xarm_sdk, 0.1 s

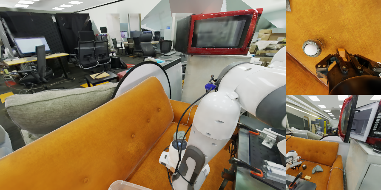R 412 225 87, 0 -2 -100, -80 60 -1, 26. Camera 318 593 884, 55 -67 -49, -79 -61 -4
arm.set_servo_cartesian([412.0, 224.5, 86.6, -179.2, -0.9, -126.7])
arm.set_gripper_position(251)

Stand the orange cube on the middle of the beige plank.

arm.set_servo_cartesian([387.7, 142.3, 129.9, -180.7, -0.4, -125.8])
arm.set_gripper_position(0)
